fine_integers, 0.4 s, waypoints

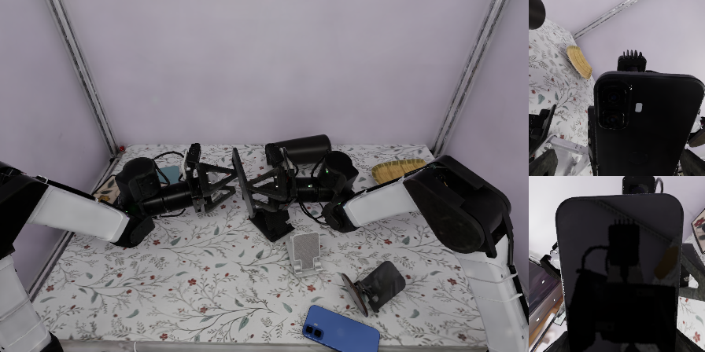R 318 50 208, -17 98 12, 47 18 -86, 72. L 341 95 210, 36 -93 2, -45 -16 88, 94. Camera -172 1 668, 76 3 -65, 3 -100 -1
31795,5030,20798,-13741,-4894,-2816,7176,34117,9499,21014,15914,-1033,6721,9405

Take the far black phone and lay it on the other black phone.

31873,5068,20887,-13758,-4834,-2881,3104,34462,7809,22970,15390,-1513,6947,9452
